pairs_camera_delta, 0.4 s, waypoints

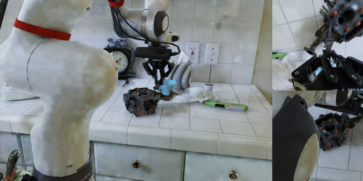R 97 -38 1050, 9 86 50, -92 -12 36, 21. Camera 429, 0 -94 -34

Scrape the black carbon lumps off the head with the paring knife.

position x=+24 y=+13 z=-10 rotation rx=+0.1 ry=-0.4 rz=+0.3 grip=-21
